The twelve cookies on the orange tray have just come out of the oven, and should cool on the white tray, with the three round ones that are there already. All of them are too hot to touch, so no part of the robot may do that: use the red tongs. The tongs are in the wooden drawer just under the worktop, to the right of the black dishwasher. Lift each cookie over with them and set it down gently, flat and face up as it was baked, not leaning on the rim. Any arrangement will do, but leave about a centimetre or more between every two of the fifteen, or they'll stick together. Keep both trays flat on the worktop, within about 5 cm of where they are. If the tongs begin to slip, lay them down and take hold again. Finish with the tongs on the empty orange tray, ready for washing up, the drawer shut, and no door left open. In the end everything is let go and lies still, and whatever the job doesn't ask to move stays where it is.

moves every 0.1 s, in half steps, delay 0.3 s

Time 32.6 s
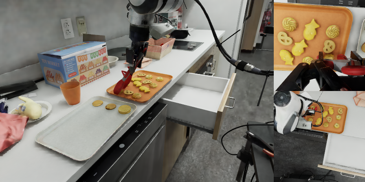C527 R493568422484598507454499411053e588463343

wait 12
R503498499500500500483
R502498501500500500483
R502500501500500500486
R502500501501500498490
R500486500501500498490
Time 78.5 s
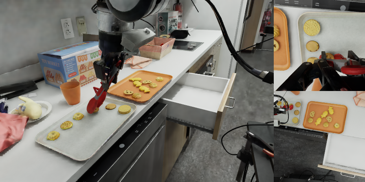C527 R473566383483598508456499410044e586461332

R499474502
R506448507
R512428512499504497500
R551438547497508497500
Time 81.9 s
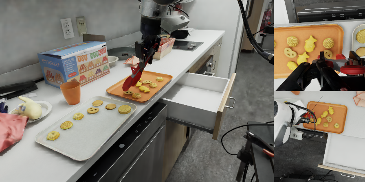C527 R504561413484598510443499418049e601455336

R498528504
R498520504
R498514504
R498510504
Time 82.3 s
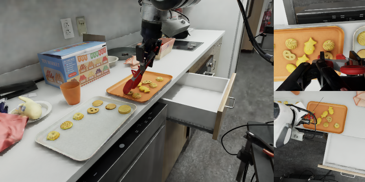C527 R504564412484598510443499418049e600456336

R498508504
R498508504
R498506504
R499504502
hold
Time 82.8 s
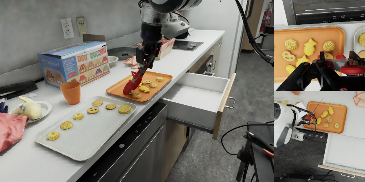C527 R504566413484598510443499418049e599456336

hold
hold
hold
hold
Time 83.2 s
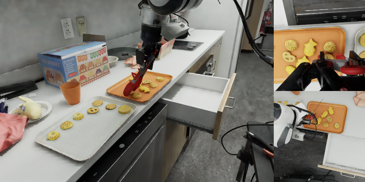C527 R504567413485598510443500418049e599456337

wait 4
R497498501500500500483
R500500500500500500483
R500500500498500499486
R500500500498500499489
R500484500498500499489
R500470500499500497489
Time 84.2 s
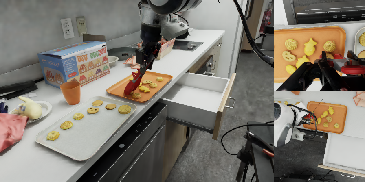C527 R504566413484598510443500418043e599456337

R495444487
R491424472499498497490
R466432419499494497490
R444450375502494496490
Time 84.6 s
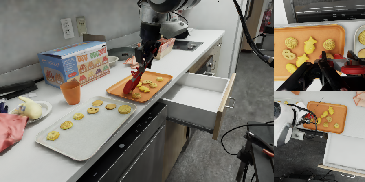C527 R503564413484598510443499418043e599456336

R427472339502494496490
R419490322502494495490
R420498325502496495490
R425500333503496493490
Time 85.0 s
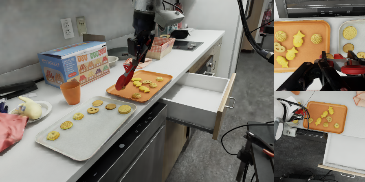C527 R495556403482598508447497415043e601455334

R424498342505498493490
R417500347505498493490
R412504352505498493490
R409508355507498494490
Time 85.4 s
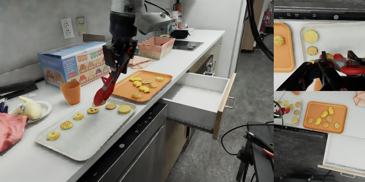C527 R480555374481598506452496413043e599455329

R430532392507498494490
R448554429507498494490
R472560474507502494490
R483554503508504497490
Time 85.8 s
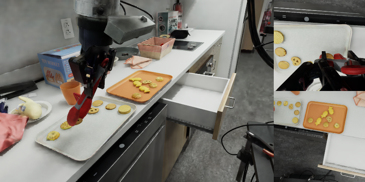C527 R467554348481598505455496411043e593457325

R490542513507504499490
R494534513507504499490
R497520512506504501490
R497512512506504501490
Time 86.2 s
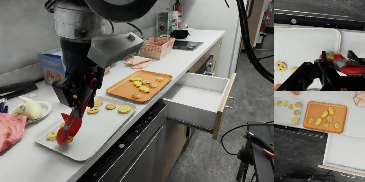C527 R463563340483598505457497410043e587460323

R497504512506504501490
R500502511506504501490
R500502511506504501490
R500502511506504501490
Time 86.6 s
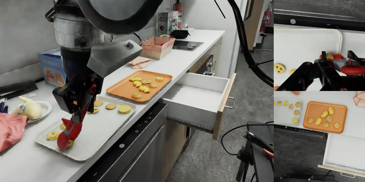C527 R462566341483598505457497410043e585461323

R500502509506504501490
R500504504
hold
hold
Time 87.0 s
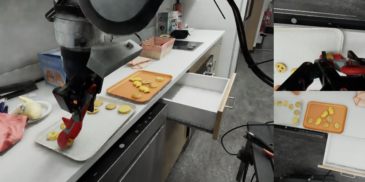C527 R462566341483598506456498410043e585461323

hold
hold
hold
hold
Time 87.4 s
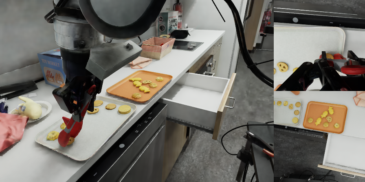C527 R462566342483598508455500411043e585461323

hold
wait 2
R502498501500500500514
R502498501500500500506
R502482501500500500506
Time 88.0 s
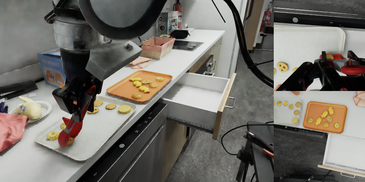C527 R462566342483598508455500411043e584462322

R502466501
R514440513
R525416527498502499500
R565428570499504497500
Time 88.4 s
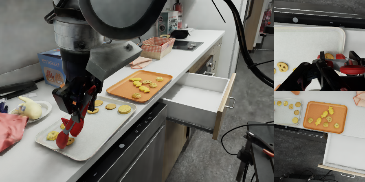C527 R462566342483598508455500411048e585461322

R599448612
R629476643498504495500
R646494654498502495500
R650500650497502497500
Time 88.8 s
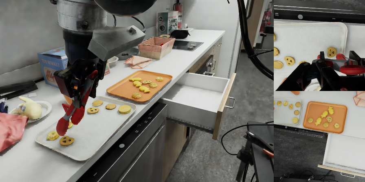C527 R464557348481598509453499412049e590459324

R645500643
R641498637497500503500
R637496635497500503500
R629498629497500503500
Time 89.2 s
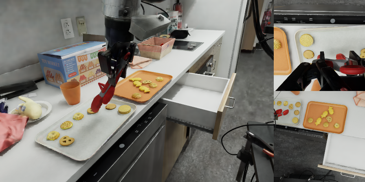C527 R484556373485598511449501414049e600454328

R619498622496500505500
R585510586496500505500
R554520552496498505500
R521516516496496505500
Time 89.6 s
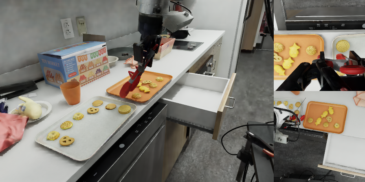C527 R505558397486598511447502415049e609452331

R501508498496496505500
R492500494496496505500
R489496495496496505500
R489494495496496505500
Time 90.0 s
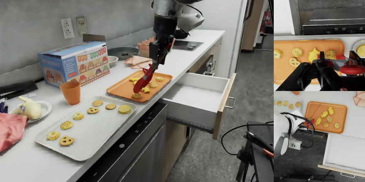C527 R515560407486598511445502416049e612452333

R491494496496496505500
R493494497
R496496500
R497496501
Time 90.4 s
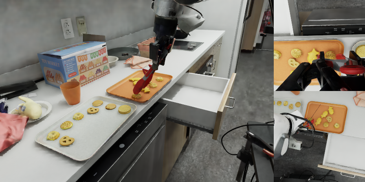C527 R515561407485598510446501416049e612452333

R498496504
R498496504
R499496502
hold
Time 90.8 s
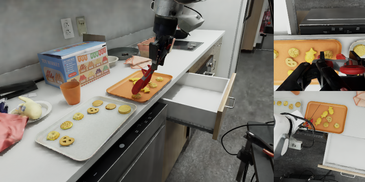C527 R514561406484598509447499415049e612452333

hold
hold
hold
R503510499
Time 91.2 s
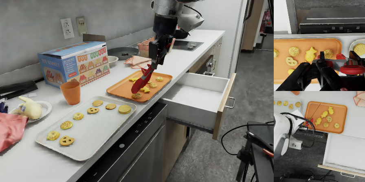C527 R514560407484598509447499415049e612452333

R503518499
R503526499
R503532499
R502536501
R500536500
R499530502
R500522500
R502514501
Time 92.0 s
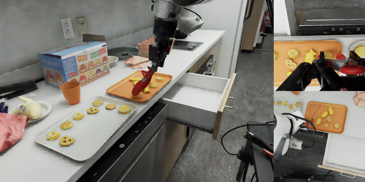C527 R514563406484598509447499415049e611452333

R502510501
R502510501
R502510501
R503510499
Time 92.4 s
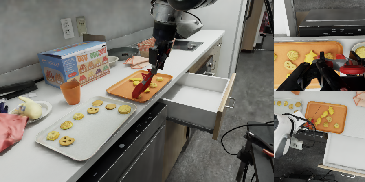C527 R514565406485598509447499415049e609452334

R500506500
R500504500
hold
hold
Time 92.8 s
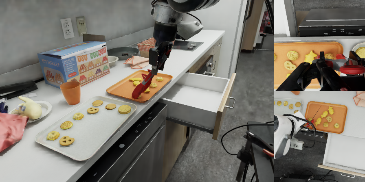C527 R514566406484598509447499415049e609452334

hold
R500500500500502500484
R500500500500502500484
R500500500500502500487
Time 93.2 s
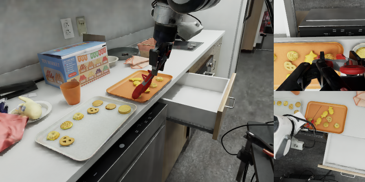C527 R514566406484598509447499415049e609452334

R500500500500502500490
R500484500500502500490
R500468500500502500490
R490442489500500500490
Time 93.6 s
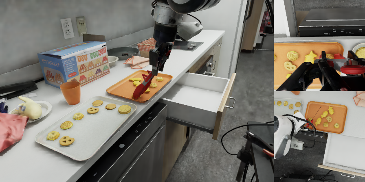C527 R514566406484598509447499415043e609452334

R482416477500496500490
R447422433499494497490
R418440394500490496490
R392464363501490494490
R382482352501488494490
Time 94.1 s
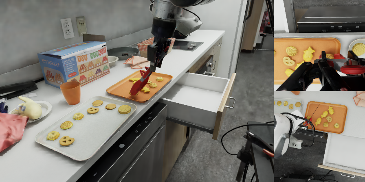C527 R511561405482598509448498415043e610452333

R378492356503490493490
R375496366503490493490
R374500374504490491490
R374502379504490491490
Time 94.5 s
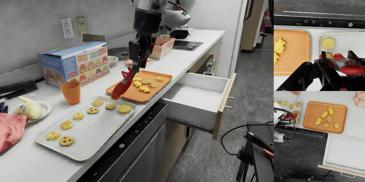C527 R495555384479598506454496411043e609452330

R400524410506492492490
R426546441506494492490
R459552480506498492490
R477546503505500493490
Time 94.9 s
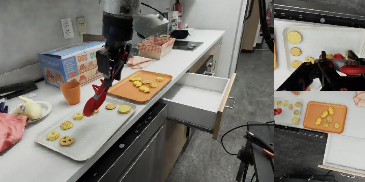C527 R476555361479598504461496408043e599455327

R486534511505502498490
R491526511
R493512510
R496504509
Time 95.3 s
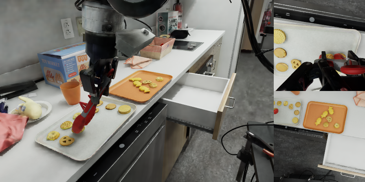C527 R470563355482598504464497407043e591458326

R499500508
R499496508
R499496508
R499496508
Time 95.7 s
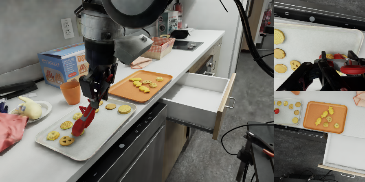C527 R469566355482598504464497407043e589459326

R499496506
R498496505
R498498504
hold
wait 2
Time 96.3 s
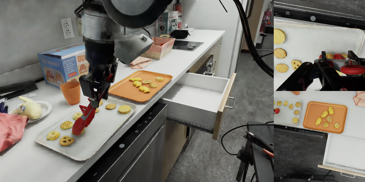C527 R469566356482598505463498407043e589459326

hold
hold
R501500498501500498514
R500500500499500497506
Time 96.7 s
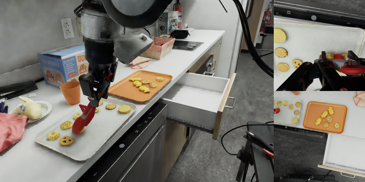C527 R469565357482598506463499407043e589459326

R500484500499500497506
R502470501
R504442500498508499500
R506418501500516500500
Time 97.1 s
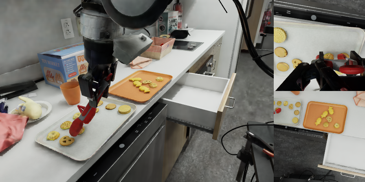C527 R469565356482598506463499407050e589459326

R543412532500532500500
R579414563498544499500
R620440599498552499500
R646466619498554499500
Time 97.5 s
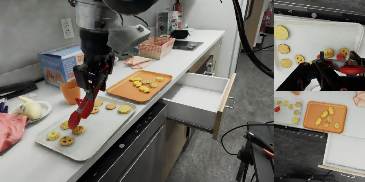C527 R468559358482598508458499409049e591458326

R664490625496556500500
R670500621496556500500
R667502617496554500500
R662500613497554503500
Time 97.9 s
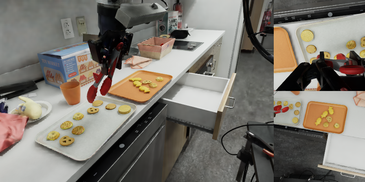C527 R480549374485598513435501424049e599455328

R657500611497554503500
R655498610498554504500
R652498611498552504500
R650498610498552504500
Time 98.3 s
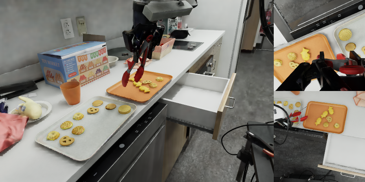C527 R503549397491598516416501447049e610452331

R648500611498554504500
R646500610498554504500
R643500611498554504500
R641500612497554503500
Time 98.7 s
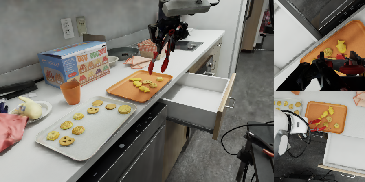C527 R525549418496598519404501473049e617451333

R638500618497554503500
R634500623497554501500
R623514622497552501500
R613528620497552501500
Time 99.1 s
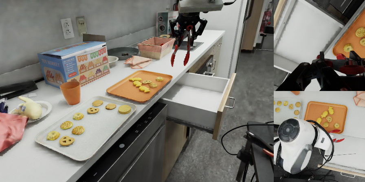C527 R548549438500598520400499502049e619451335

R578574591495540502500
R546614564497528503500
R514648537497514501500
R497666521
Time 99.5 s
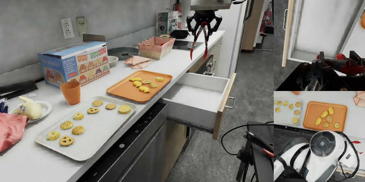C527 R570550457505598520404499529049e616453340

R492674508
R495672502
R498666499499498506500
R501658498499498506500
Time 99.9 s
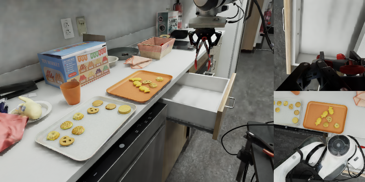C527 R574569463509598518408501539049e605458348

R503632499499498506500
R503608499499496506500
R497586488499496508500
R493574477499498508500
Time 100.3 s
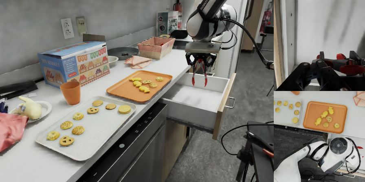C527 R573594463510598518408502539049e594466356

R486570463499498508500
R481572448499498506500
R482580442499498506500
R486588443499500506500
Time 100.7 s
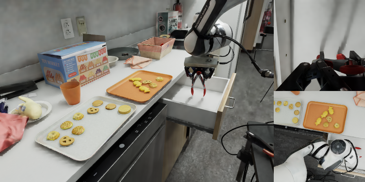C527 R573607462509598518408502538049e589472361

R493592451
R497592462
R503584473
R506576481
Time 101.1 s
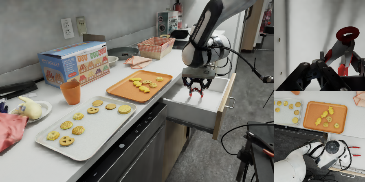C527 R568618455508598517407501537049e585475362

R507564488
R506556492
R505536498
R504522500
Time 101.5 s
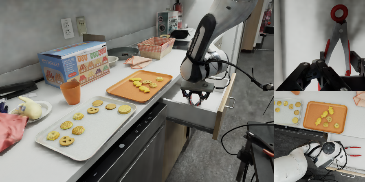C527 R567630450509598517407501537049e581481365

R504510502
R504504500
R503504499
R505504498
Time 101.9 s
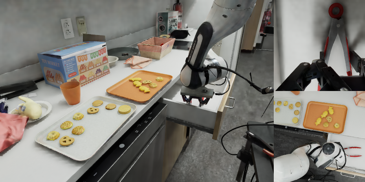C527 R568635450509598518407502538049e580485368

R505502498
R505502498
R505502498
R505502498502498501538
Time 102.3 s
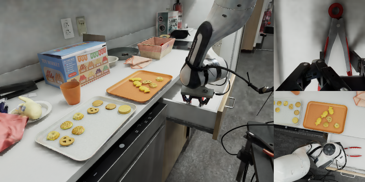C527 R568635450507598517408500538050e580485368

R505504498502498501538
R505504498501500503536
R505504493499500502527
R503484488496500500518
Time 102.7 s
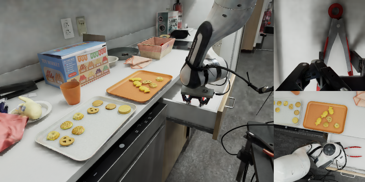C527 R567635450507598518407500538057e580485369

R501462487493500501509
R495422481488500503500
R496384474482502505500
R498376471481502505500
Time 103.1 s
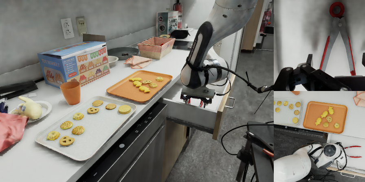C527 R568636451506598518407499538088e581484369

R499384467483502503500
R503420464487500501500
R506456466490498498500
R509480469493498495500
